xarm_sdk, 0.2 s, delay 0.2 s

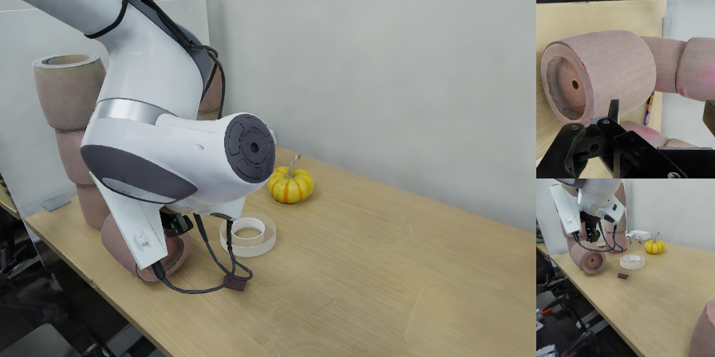R 353 97 205, 11 81 -58, 7 57 82, 77. Camera 76 -368 556, 69 50 -52, 59 -81 0
arm.set_servo_cartesian([352.9, 97.5, 205.0, 125.3, 0.6, 172.4])
arm.set_gripper_position(743)

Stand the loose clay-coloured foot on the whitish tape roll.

arm.set_servo_cartesian([363.9, 96.5, 201.3, 125.0, -0.1, 171.7])
arm.set_gripper_position(741)
